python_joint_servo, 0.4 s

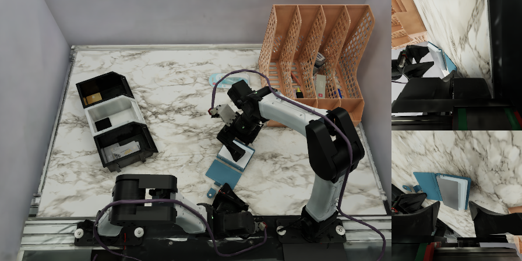R joints 31 106 74 -52 -15 -24, 262 -110 48, -6 29 -96, 81 -54 -21, 82. L joints -91 114 47 15 -47 47, 139 -63 11, 73 -43 -53, -45 29 -85, 0. Camera -170 43 955, 49 0 -87, -1 -100 0
right.servo_j([0.549, 1.856, 1.283, -0.903, -0.264, -0.427])
right.gripper.move(0.082)
left.servo_j([-1.590, 1.993, 0.817, 0.267, -0.824, 0.826])
left.gripper.move(0.000)

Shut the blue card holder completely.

right.servo_j([0.555, 1.873, 1.287, -0.925, -0.307, -0.417])
right.gripper.move(0.080)
left.servo_j([-1.586, 1.988, 0.816, 0.250, -0.800, 0.823])
